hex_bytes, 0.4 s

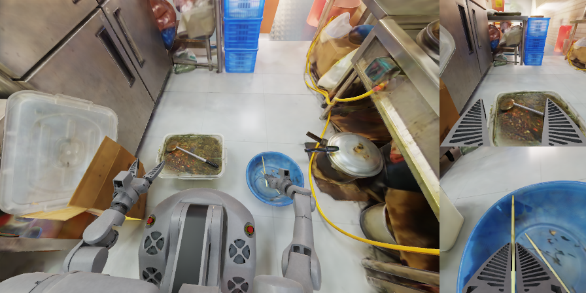R 274 1052 349, -27 77 58, 95 30 5, 6. L -362 681 302, 9 40 91, 100 -1 -10, 119. Camera 1208, -4 87 49, 100 4 0

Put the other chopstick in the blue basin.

67B9B78A46EE8078FBFB380080080080080080002A
